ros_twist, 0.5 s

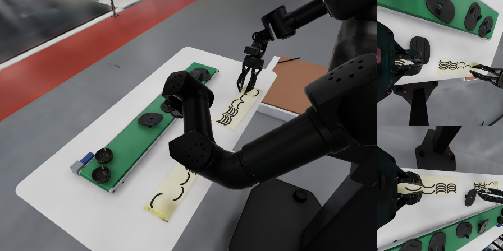R 334 -316 54, 5 47 -88, 100 -10 1, 19. L 387 -16 71, -24 -47 -85, -97 3 26, 4. Camera 113 645 799, 33 -62 -72, -88 -47 0

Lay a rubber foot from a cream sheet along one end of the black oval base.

right_twist: {linear: {x: 0.000, y: -0.002, z: -0.003}, angular: {x: 0.00, y: 0.00, z: 0.00}}
right_gripper: {position: 0.019}
left_twist: {linear: {x: -0.001, y: 0.000, z: -0.004}, angular: {x: 0.00, y: 0.00, z: 0.00}}
left_gripper: {position: 0.000}
